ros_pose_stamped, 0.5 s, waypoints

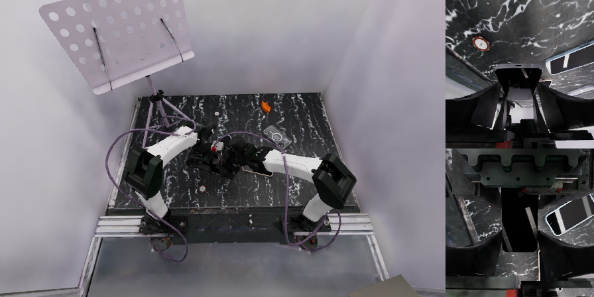R 227 37 107, 22 69 -69, 95 -31 -1, 71. L 246 95 104, -3 -5 -100, 94 -33 -1, 71. Camera -180 25 960, 51 2 -86, 0 -100 -2
right_pose: {position: {x: 0.2265, y: 0.0366, z: 0.1074}, orientation: {x: -0.748, y: -0.537, z: -0.313, w: 0.234}}
right_gripper: {position: 0.0713}
left_pose: {position: {x: 0.2462, y: 0.0948, z: 0.1036}, orientation: {x: 0.814, y: 0.580, z: -0.029, w: 0.012}}
left_gripper: {position: 0.0714}

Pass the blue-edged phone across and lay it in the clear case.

right_pose: {position: {x: 0.2274, y: 0.0366, z: 0.1084}, orientation: {x: -0.747, y: -0.537, z: -0.314, w: 0.233}}
right_gripper: {position: 0.0553}
left_pose: {position: {x: 0.2475, y: 0.0950, z: 0.1039}, orientation: {x: 0.814, y: 0.580, z: -0.026, w: 0.010}}
left_gripper: {position: 0.0852}
